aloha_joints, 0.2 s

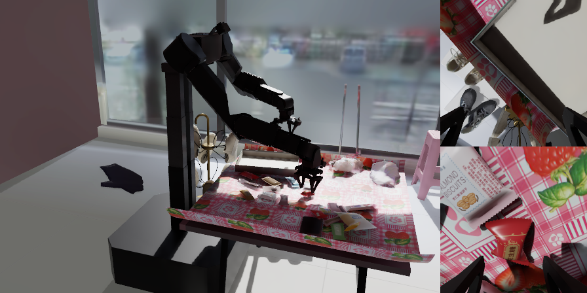R joints -42 -1 29 -31 -3 39 64, 618 -80 45, 0 0 -100, 85 -53 0, 58. L joints 14 -48 -36 97 46 -6 -82, 443 311 144, 0 1 -100, -58 -82 0, 99. Torso joints 100. Base. Camera 746 -1612 778, -30 89 -34, 95 32 0
[0.249, -0.831, -0.633, 1.687, 0.800, -0.106, -1.426, 0.99, -0.734, -0.020, 0.510, -0.533, -0.049, 0.672, 1.121, 0.58, 0.100, 0.000, 0.000, 0.000]

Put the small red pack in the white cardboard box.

[0.250, -0.831, -0.633, 1.687, 0.800, -0.106, -1.426, 0.99, -0.735, -0.033, 0.525, -0.485, -0.025, 0.664, 1.059, 0.58, 0.100, 0.000, 0.000, 0.000]
